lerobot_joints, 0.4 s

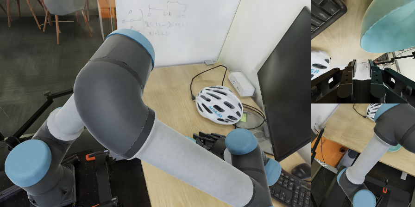R joints -210 -53 84 -73 -51 39, -10 -588 106, 84 19 -52, -13 98 15, 26. Camera -326 -231 740, 62 -28 -73, -32 -94 8
{"j1.pos": -210.3, "j2.pos": -53.0, "j3.pos": 84.4, "j4.pos": -72.7, "j5.pos": -51.3, "j6.pos": 38.7, "grip.pos": 30}

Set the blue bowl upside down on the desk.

{"j1.pos": -213.8, "j2.pos": -50.3, "j3.pos": 79.4, "j4.pos": -68.2, "j5.pos": -51.9, "j6.pos": 38.5, "grip.pos": 30}
